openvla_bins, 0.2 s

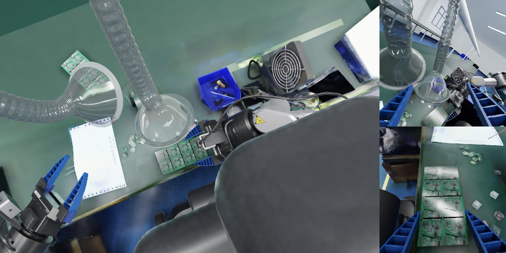R 13 75 933, -71 37 59, -36 -92 15, 76. L -256 96 655, 52 -85 13, 67 31 -67, 94. Camera 950, 0 -16 -99

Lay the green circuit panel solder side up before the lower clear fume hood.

126 128 127 128 127 128 153 128 128 128 128 128 128 234
